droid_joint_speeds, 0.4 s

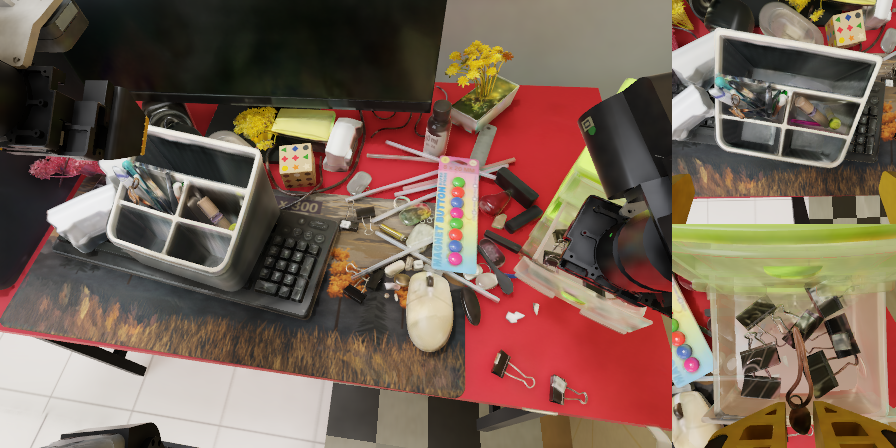R joints 20 72 64 -63 19 44, 265 -210 178, 40 -21 -89, -45 -89 1, 9. L joints 13 78 98 -83 6 12, 279 298 302, 45 -1 -89, 0 -100 1, 93. Camera 56 -1 558, 50 15 -85, 15 -98 -8

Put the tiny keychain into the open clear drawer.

[-0.05, 0.04, -0.17, 0.23, -0.02, -0.06, 0.95, 0.00, 0.00, 0.00, 0.00, 0.00, 0.00, 0.00]
